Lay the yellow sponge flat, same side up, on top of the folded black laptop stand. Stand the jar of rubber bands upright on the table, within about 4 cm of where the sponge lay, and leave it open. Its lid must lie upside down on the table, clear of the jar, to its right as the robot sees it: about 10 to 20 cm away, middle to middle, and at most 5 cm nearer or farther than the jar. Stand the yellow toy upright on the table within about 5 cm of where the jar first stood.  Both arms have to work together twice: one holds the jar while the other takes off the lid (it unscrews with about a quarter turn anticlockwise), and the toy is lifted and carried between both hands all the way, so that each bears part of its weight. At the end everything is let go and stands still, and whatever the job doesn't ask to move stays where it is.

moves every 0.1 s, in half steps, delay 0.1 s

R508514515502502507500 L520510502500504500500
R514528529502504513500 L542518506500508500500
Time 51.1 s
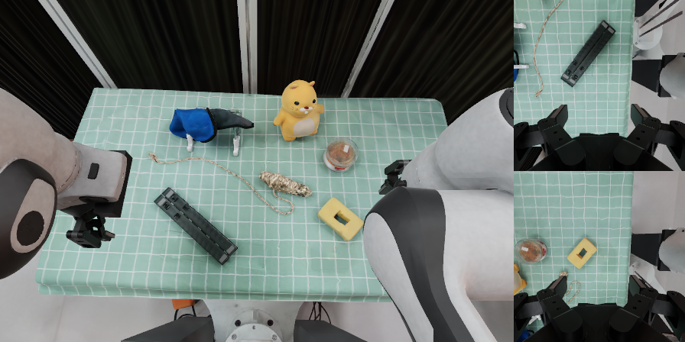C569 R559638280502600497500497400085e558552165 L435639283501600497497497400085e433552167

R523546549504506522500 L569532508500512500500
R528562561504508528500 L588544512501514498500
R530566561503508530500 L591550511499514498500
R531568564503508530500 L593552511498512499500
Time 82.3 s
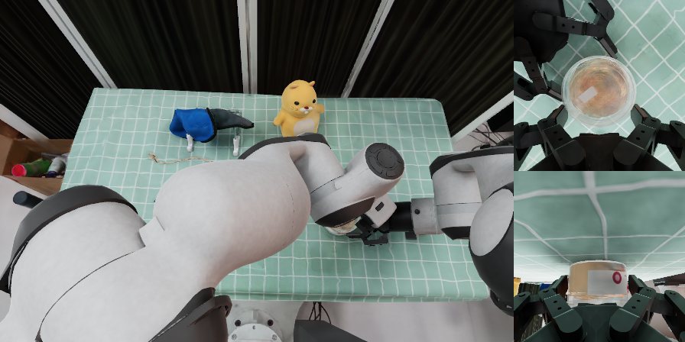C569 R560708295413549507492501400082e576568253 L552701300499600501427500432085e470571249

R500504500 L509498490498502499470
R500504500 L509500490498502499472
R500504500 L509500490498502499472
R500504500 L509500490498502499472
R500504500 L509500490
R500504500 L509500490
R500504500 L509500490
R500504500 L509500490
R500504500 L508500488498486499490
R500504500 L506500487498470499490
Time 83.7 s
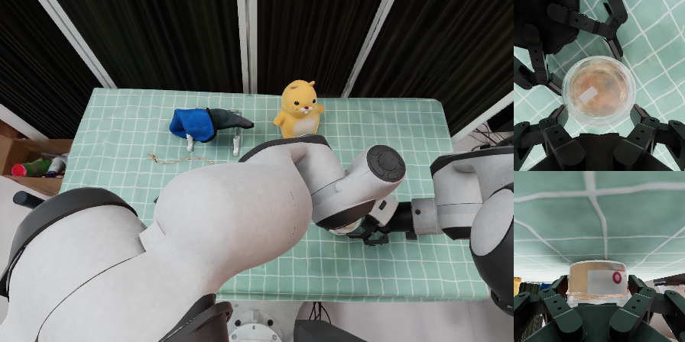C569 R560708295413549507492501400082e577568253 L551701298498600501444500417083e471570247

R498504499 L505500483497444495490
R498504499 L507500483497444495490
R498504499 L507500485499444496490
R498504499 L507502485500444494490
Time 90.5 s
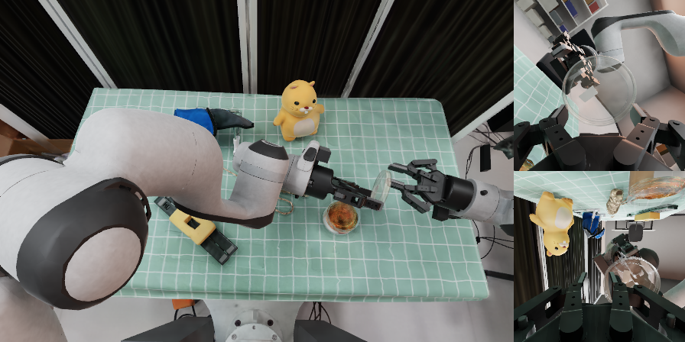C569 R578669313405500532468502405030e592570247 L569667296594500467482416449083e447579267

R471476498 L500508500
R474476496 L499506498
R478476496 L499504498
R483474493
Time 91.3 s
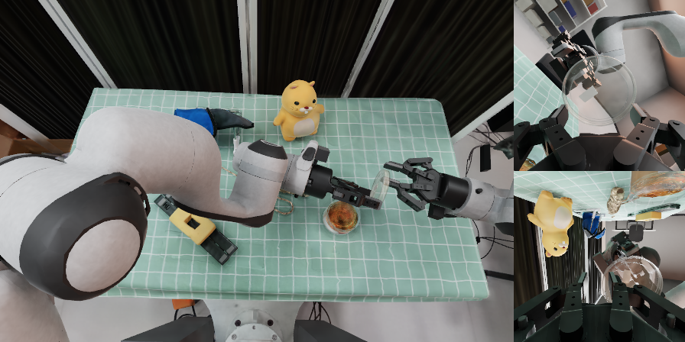C569 R576669313406501533467501406030e590568246 L569668296594499467482415450083e446581268

R485476493 L501502496
R491484495 L501504498
R497492497 L501504498
L501504498
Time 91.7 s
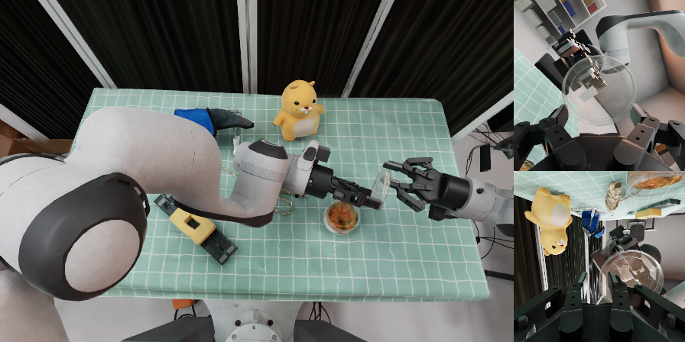C569 R574666312406501534466500406030e589566244 L569668296594499466481416450083e446581268

L501504498
L501504498
L501504498
R500500500501498502470 L501504498
R500500500501498502470 L501504496
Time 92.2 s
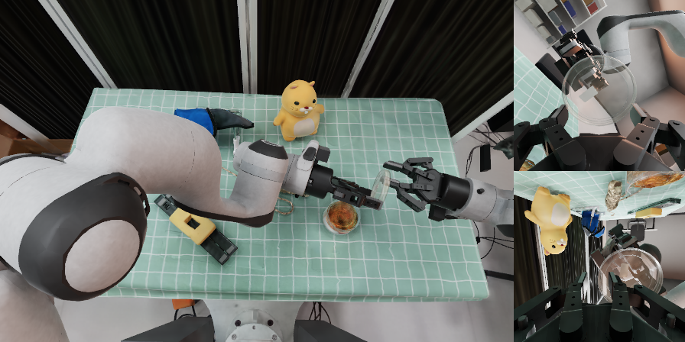C569 R574666312406501534466500406027e588566244 L569668297594500467482416450083e446581268

R500500500501498502473 L502502494
R501500502501498502482 L501500490
R501502502502498501492 L500498494
R501500502502498501495 L502498494
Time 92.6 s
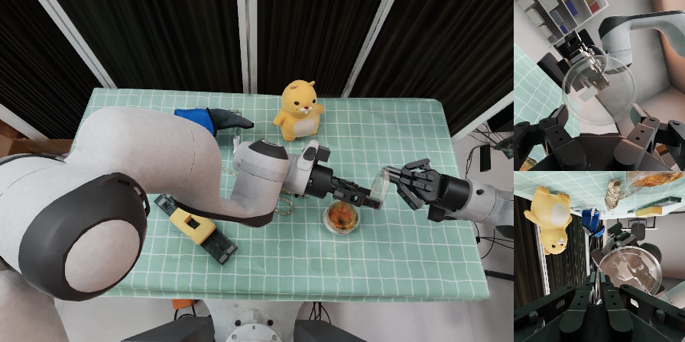C569 R574666312406500534466500406005e588566244 L569669297594501467483415450083e446581268

R501500502502498501495 L502498494
R501500502502498501495 L502498494
L502498494
L502498494
L502498494
L502498494
L502498494
L502498494
L502498494
L502498494
L502498494
L502498494
L502498494
L502498494
L502498494501500498514
L502498494
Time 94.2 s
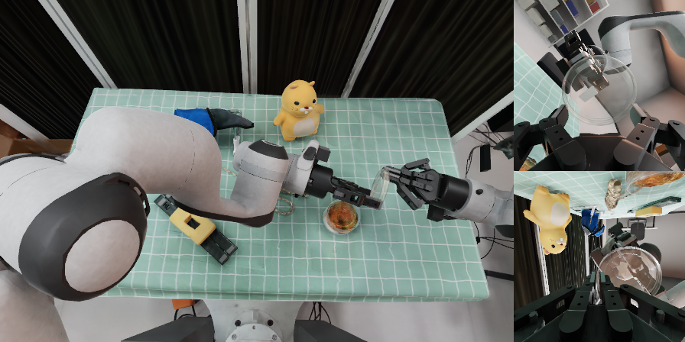C569 R574666312406500534466500406005e589566245 L569669297594501467483415450083e447581268

L502498494
L499498496
R504504499 L498498501
R509508498 L493498508
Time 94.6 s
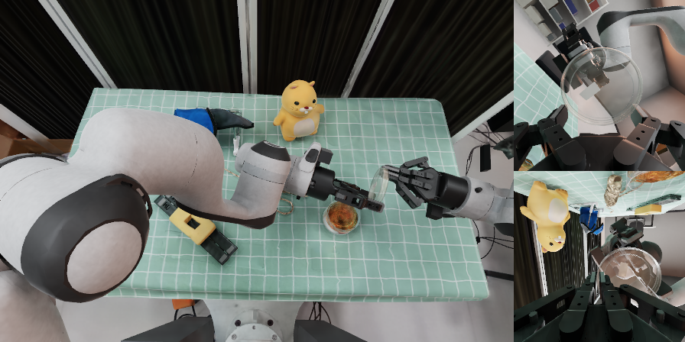C569 R573664313405498532468500405004e588566245 L570669295594501466483415451085e447581268

R511510497 L493496510
R511510497 L493496508
R509508497 L493496508
R509508498 L496494507
R521508494495500482496 L475488513506500500500
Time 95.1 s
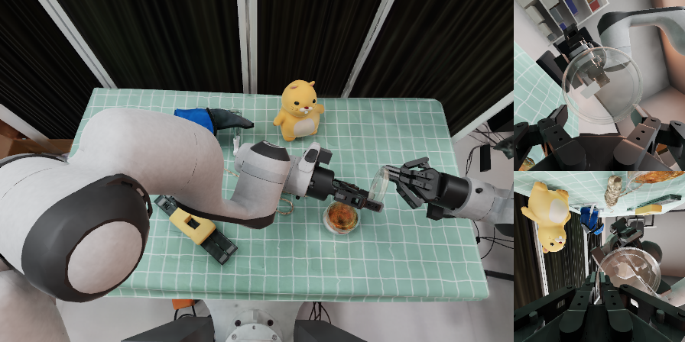C569 R574665313406499533467500406004e588566244 L569669295594501466483415450085e447580268

R533508489489498466496 L454480520511502503500
R536504486487496459496 L430472525519506508500
R536502484487496454496 L413464524524510509500
R525492487489496459496 L411464517524512511500
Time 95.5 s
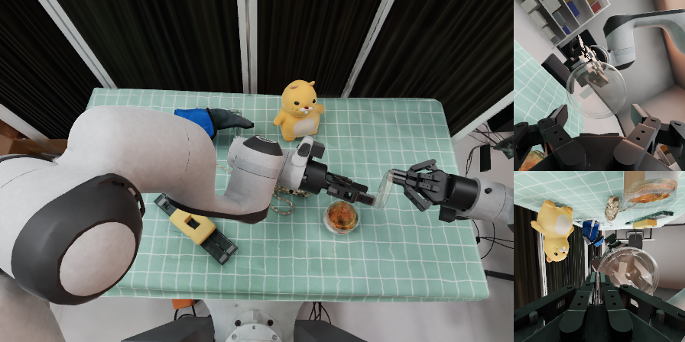C569 R580668311407515532468501405004e587563242 L563667301594505467485418444085e444577266

R516494488489496461496 L409468512523512513500
R510500488488498463496 L410474508525514514500
R507504485488498463496 L409478510525514516500
R505506483488498465496 L410478515525514516493
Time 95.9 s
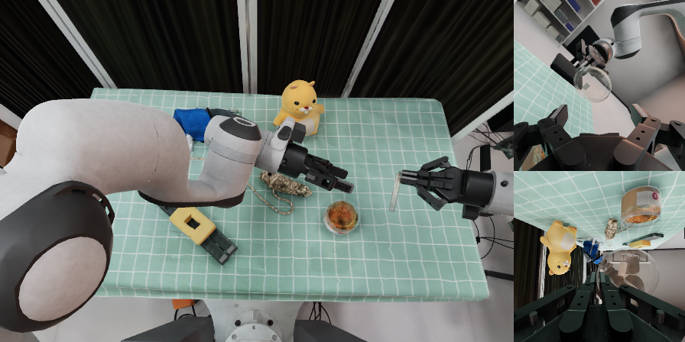C569 R585669311411535529470503405004e583559237 L550663307593514466487425435085e440571261

R504506480488500465496 L409480519525514516493
R504508480488500465496 L410482521525514516500
R503510482488500463496 L412484524525514514494
R501512482488500463496 L414486529525514514494
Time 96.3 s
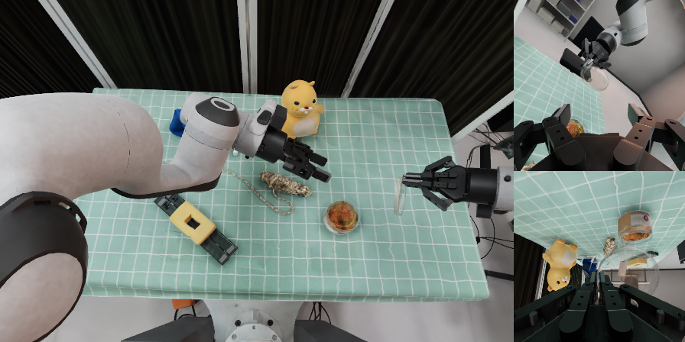C569 R589672310418552525472503404004e579555233 L537660313590525465490434426076e437566256

R499512483488500463496 L417486532523514513500
R499514483489500466496 L418486536523514513494
R497516482489500466496 L419486540525514514494
R497518482489500466496 L420486543525514514500
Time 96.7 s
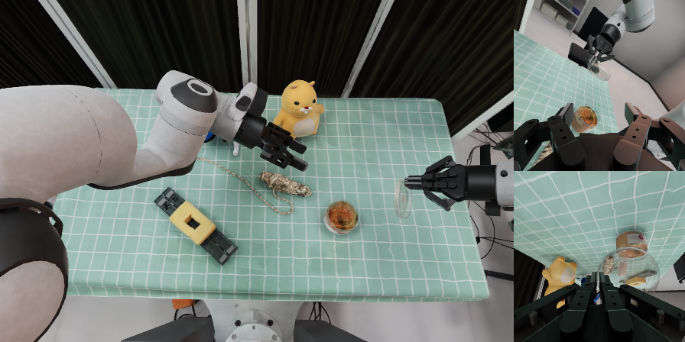C569 R592675309429567521474503403004e576553229 L524658320587535466491443418066e435563253

R494522484490500464496 L420486545525516514494
R492524485490500464496 L420486545525516514494
R489526486490500464496 L422488545523514513500
R489526486489498466496 L422488550525514514493
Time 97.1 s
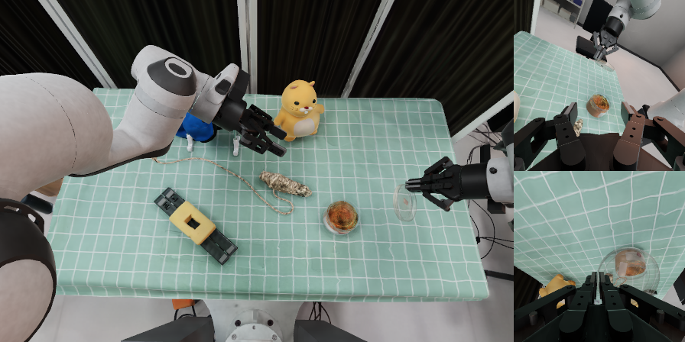C569 R594680308442580517476503403004e573551228 L512656328583545468491454412060e433562252

R489528486489498466496 L426490553527516514493
R491528487490500464496 L429490556526516516500
R493528488490500464496 L437490565526516516493
R492528485490500464496 L443492573526516516493
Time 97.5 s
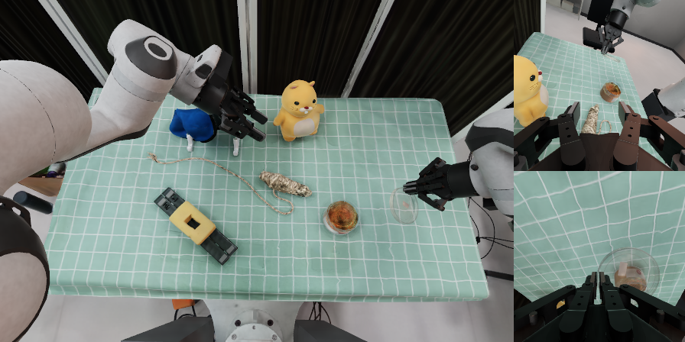C569 R595685308458590511478502402004e570551228 L501654337579555472490466406051e431562252

R492526485492500464496 L452494575526516516500
R491528487492500464496 L468502586525514514494
R491528487492500464496 L482510595525514514494
R493528488491500466496 L492516602525514514500
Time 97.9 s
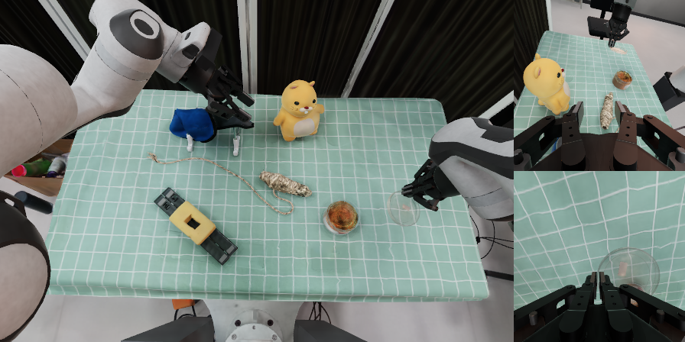C569 R596690308475597506480501402004e568551228 L494650348573564477488479403040e431564254

R493532488491500466496 L507524609526512516494
R495536490492500464496 L520528615526512516494
R495538490492500464496 L528532615526512516500
R497556491495500474496 L537548605525510516500
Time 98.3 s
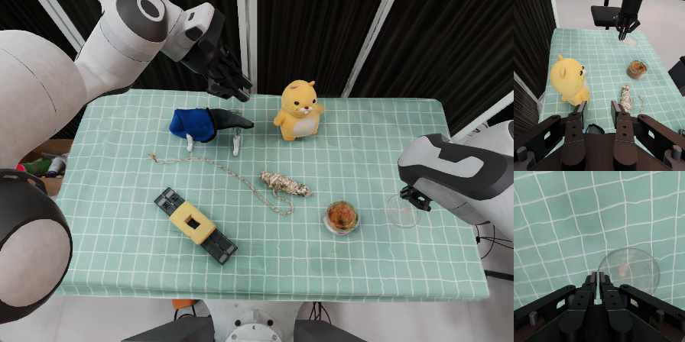C569 R597694307493600501481499402004e566552231 L495651361568571482484490402034e432570260

R497570491498502485496 L543566594521508513500
R501576490498502491496 L544574582517506511500
R502568492500504494496 L540578560512506508500
R497554497 L535572544508504507500
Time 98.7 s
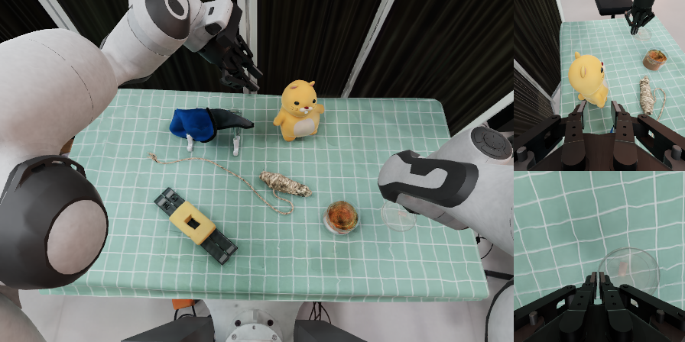C569 R598703306500600499482499402004e565555237 L501659371565575486481498402034e436577267

R491538502 L526562533507502506500
R491528503 L519552527505502506500
R493520504 L516542522505502506500
R494514505 L511530520505502506500
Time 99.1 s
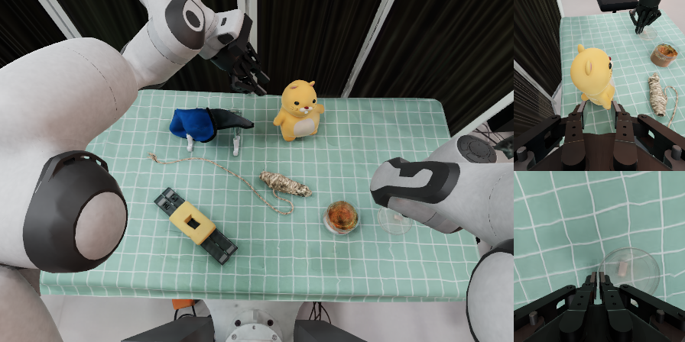C569 R597708306501600498481499402004e565557241 L504666372565575486481498402034e438582270

R496508505 L511528520505502506500
R496506505 L509526519505502506500
R496504505 L511530518505502506500
R494504505 L512532516505500506500
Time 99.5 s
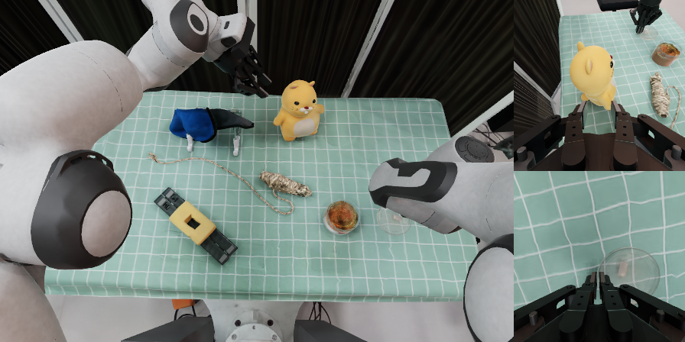C569 R597709306501600499480499402004e565558242 L505668372565575486480498402034e438583271

R495504503 L512534516505500506500
R498504501 L510530516505500506500
L508524515505502506500
L506518514505502506500
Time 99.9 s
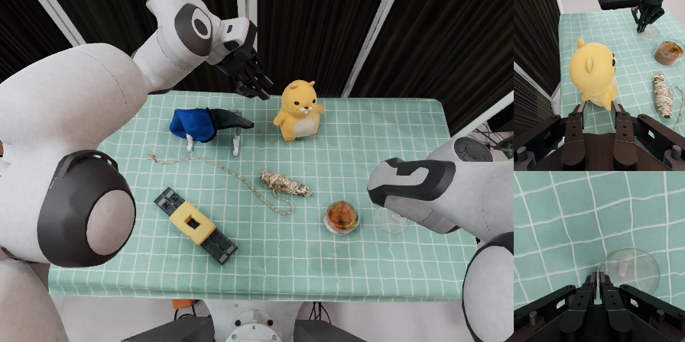C569 R596709306500600500480500402004e565558242 L507670372565575486481498402034e439584271

L504514516505502506500
L504514516505502506500
L504514516505502506500
L504512514
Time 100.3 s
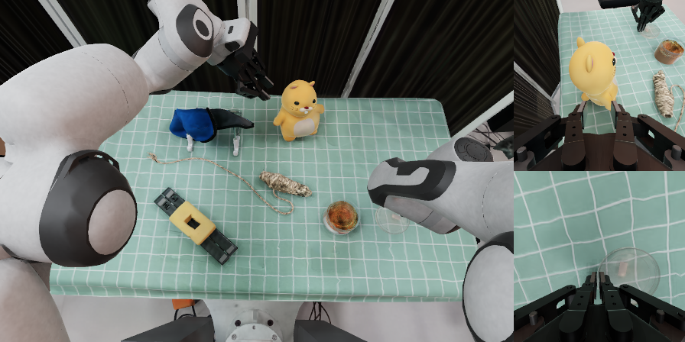C569 R597709306500600500480500402004e566558242 L507671373564576486480499402034e439585272

L503510511
L502506507
L499502504
hold
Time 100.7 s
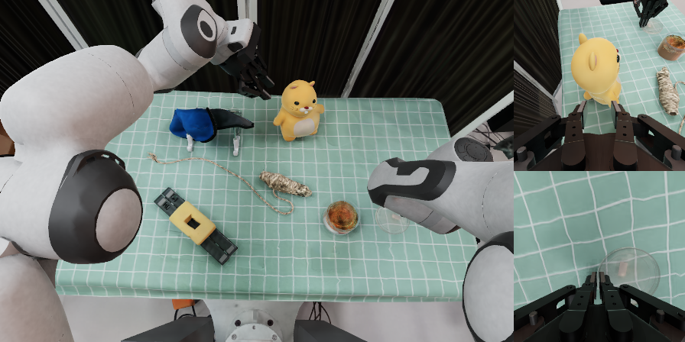C569 R597709306500600500480500402004e566558242 L507673374563577487479500402034e440586272

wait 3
L501498496
L501498496
L501498496
L501498496
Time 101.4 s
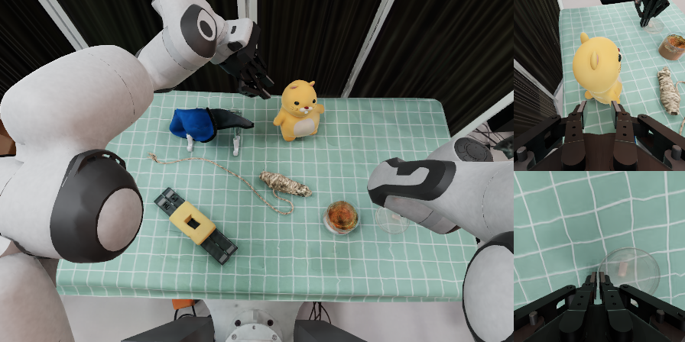C569 R597709306500600500480500402004e566558242 L507672375563577487480500402034e440587273

hold
hold
hold
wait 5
R501500498500500500515
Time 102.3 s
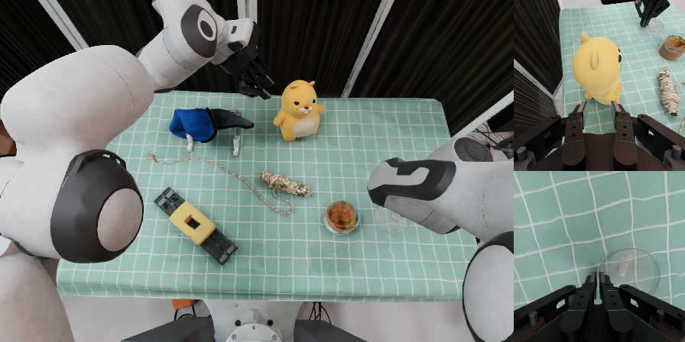C569 R597709306500600500480500402004e566558242 L507672374563577487480500402034e440587273

R501500498500500500515
R499500498500500500514
R501500498500500500505
R500498500
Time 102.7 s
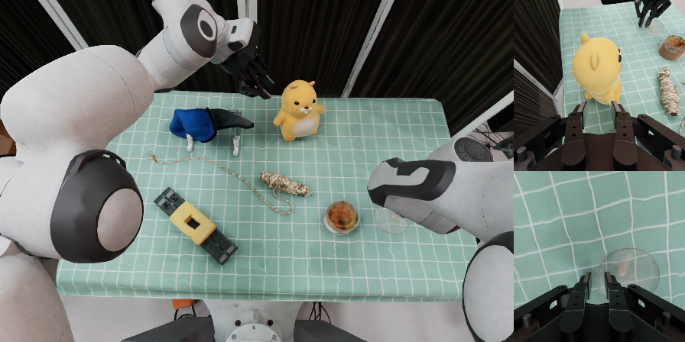C569 R597709306500600500480500402019e566558242 L507672374563577487480500402034e440586273

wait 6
R500476500
R499454502
R491422516501500504500
R480398525498500508500
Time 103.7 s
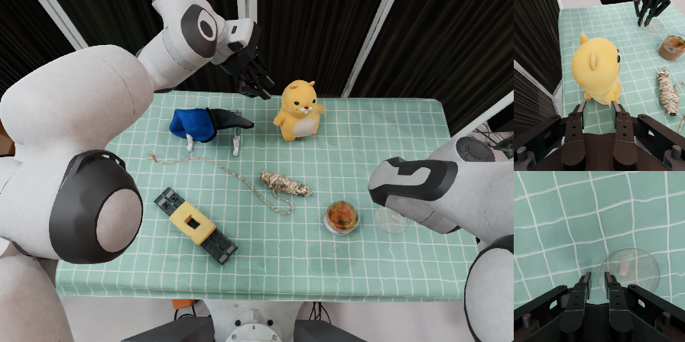C569 R597706308500600501481501402019e565556240 L507672374563577487480500402034e440586272

R464404543499500516500
R455420560501502525500
R454444563500502529500
R452464571501500532500
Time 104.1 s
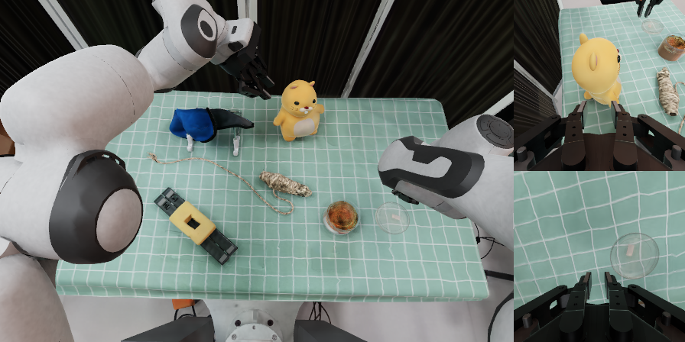C569 R592694315491600504480502402019e565553234 L507672374563577487480500402034e440586272

R454478578501498532500
R457486581501498532500
R456492585499498531506
R455494589498498533506
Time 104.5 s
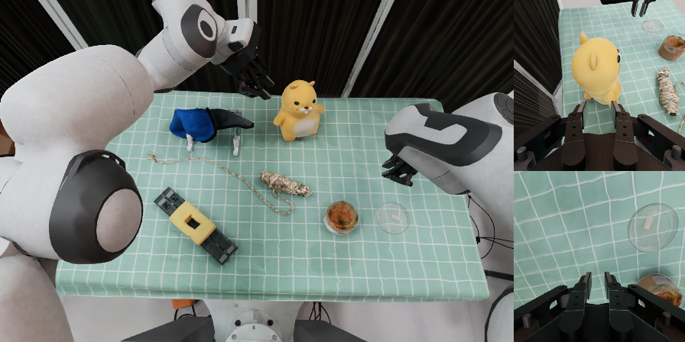C569 R585689326477597507480502402021e565555237 L507672374563577487480500402034e440586272

R455494589501498532500
R453492593500498534500
R453492594502498534500
R453490593502496534500
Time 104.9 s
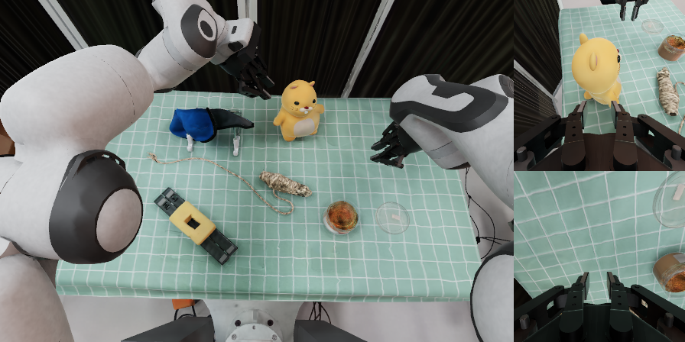C569 R578688338464593509479502402025e567559243 L507672374563577487480500402034e440586272

R453490594502496534500
R453490594502496534500
R453488593502496534500
R446488590503496532505
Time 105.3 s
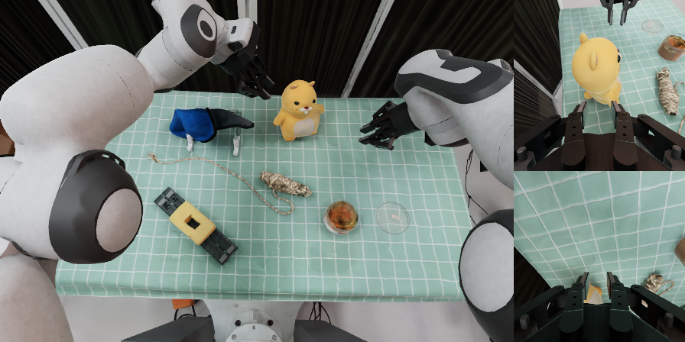C569 R571686350451586512479501402025e569564250 L507672374563577487480500402034e440586272

R439486586503496532505
R437486579502496530500
R454490557501496523500
R456490541499496516500
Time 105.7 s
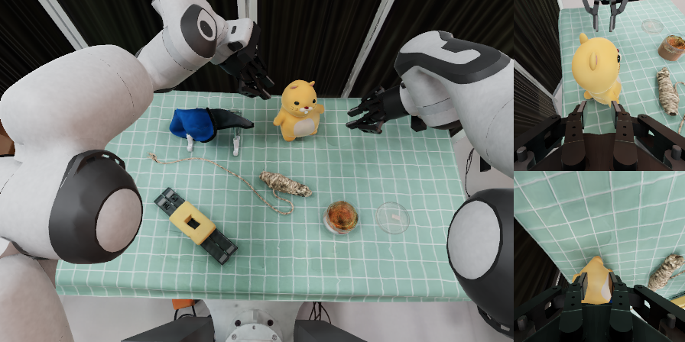C569 R562684360441580514479502402030e571569255 L507672374563577487480500402034e440586272

R458488529498498512500
R455486524497498510500
R458486521496498507500
R461488520496498507500
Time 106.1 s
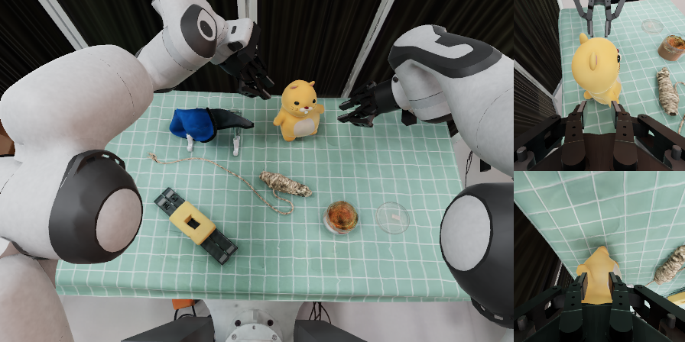C569 R557683364439578514480502402030e570570257 L507672374563577487480500402034e440586272

R472492517494500505500
R475494513494500505500
R476494511494502505500
R474494511494502505500
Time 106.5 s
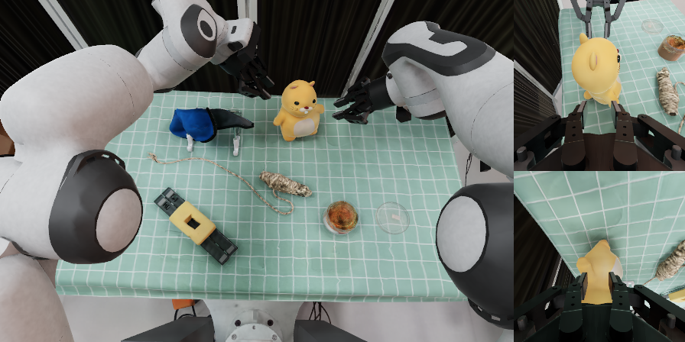C569 R555682365438577514481502402030e570571257 L507672374563577487480500402034e440586272

R471494512494502505500
R471494512494502505500
R478494512
R484496512
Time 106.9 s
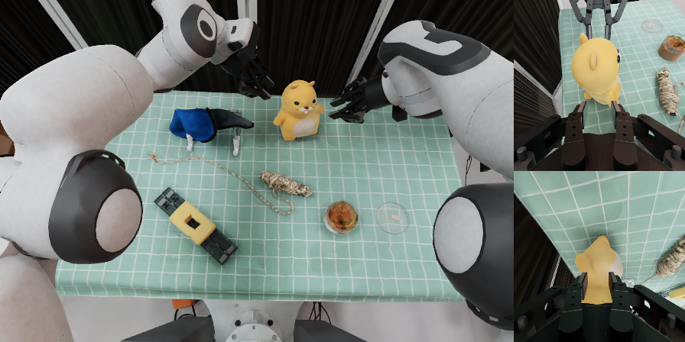C569 R552682365438577513481501402030e569571257 L507672374563577487480500402034e440586272

R488496511
R491496510
R491496510
R491496510
R491498510
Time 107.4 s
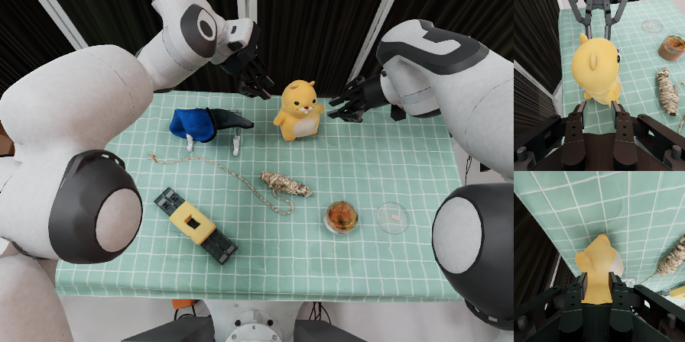C569 R551681366438577513480501402030e569571258 L507672374563577487480500402034e440586272

R492500506
R496500501
hold
hold
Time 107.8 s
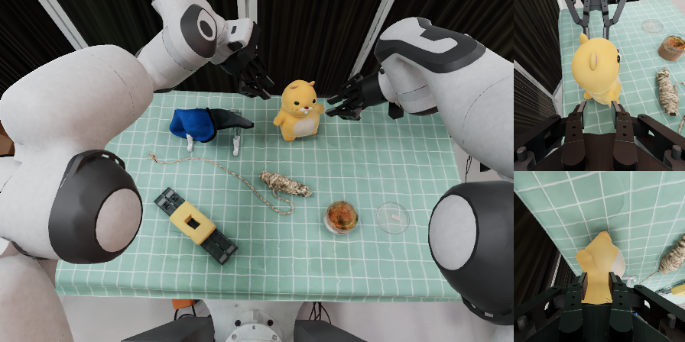C569 R550681366437577513480499402030e569572258 L507672374563577487480500402034e440586272

hold
R502498499
R502498499
R502498499
R502500499
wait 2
R485502502 L508518500
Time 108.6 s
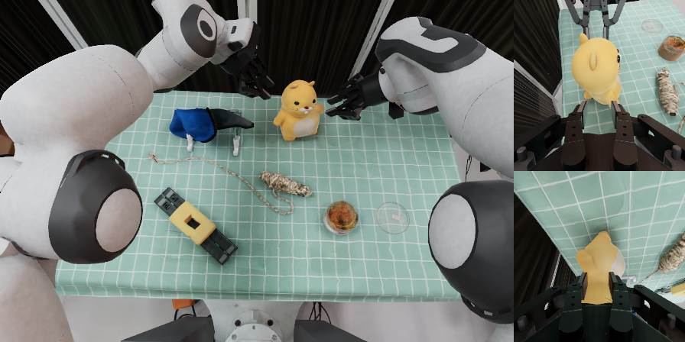C569 R550681366437576512480499402030e568572259 L507672374563577487480499402034e440587273

R467504505 L515536498
R463506506 L523548499
R462506507 L526554504
R471508508 L526550510
R481508509 L525540514506498500500
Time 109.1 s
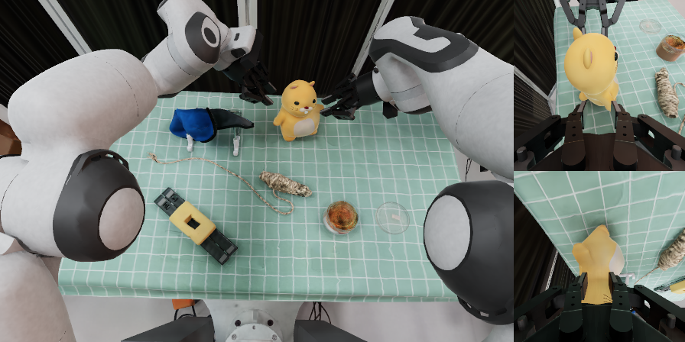C569 R545681366436576511481498402030e567572259 L509678372563576484479497402034e440588273

R484508510 L525532514508498500500
R486508512 L525522516508498500500
R484508512 L525516514508498500500
R483508514503502497500 L525514514506498500500
